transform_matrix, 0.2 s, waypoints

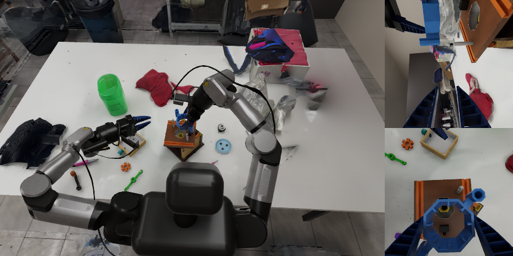R 448 35 242, 3 49 -87, 100 -6 0, 71. L 455 211 219, 58 -79 -21, -15 15 -98, 27. Camera -130 -32 1051, 55 3 -83, 5 -100 0
right matrix: 0.055 0.998 0.034 0.448 0.869 -0.065 0.491 0.035 0.492 0.003 -0.871 0.242; gripper: 0.071
left matrix: -0.801 -0.149 0.580 0.455 -0.598 0.151 -0.787 0.211 0.030 -0.977 -0.210 0.219; gripper: 0.027

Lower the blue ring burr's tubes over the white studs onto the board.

right matrix: 0.050 0.998 0.035 0.445 0.866 -0.060 0.496 0.041 0.497 0.005 -0.868 0.245; gripper: 0.030
left matrix: -0.801 -0.150 0.579 0.455 -0.598 0.151 -0.787 0.211 0.031 -0.977 -0.211 0.219
